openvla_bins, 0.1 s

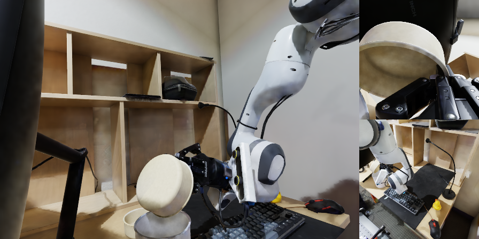R -28 95 410, -87 -35 -35, 10 -82 56, 6. Camera 331, -5 -100 5

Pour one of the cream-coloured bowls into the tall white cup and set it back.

128 126 132 137 128 122 0
